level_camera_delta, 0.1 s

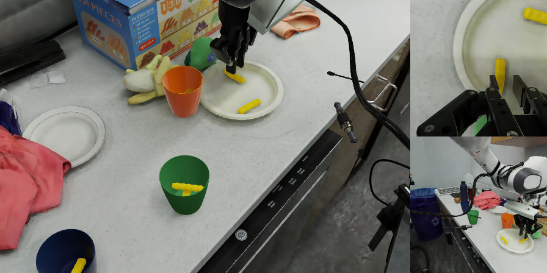R 63 570 682, 2 100 -2, -64 -1 -77, 24. Camera 612, 0 76 65, 100 0 0

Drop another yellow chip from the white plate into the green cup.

R498514503502500502499
